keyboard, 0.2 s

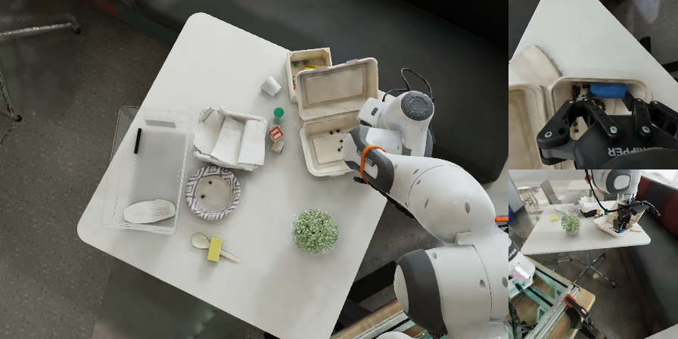R 341 1219 299, 0 100 0, 20 0 -98, 60. Camera 1244, 0 98 18, 100 0 0

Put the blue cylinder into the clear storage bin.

> a3 r20 s1 e1 x40
